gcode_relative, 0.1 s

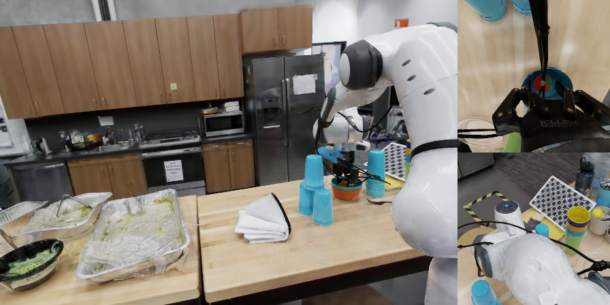R 588 -257 52, 0 0 -100, 100 -8 0, 65. Camera -206 426 506, 94 -23 -26, -26 -96 -10

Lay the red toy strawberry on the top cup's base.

G91 G1 X-0.1 Y0.4 Z-0.2 A-0.2 B0.1 C0.0 S64.6
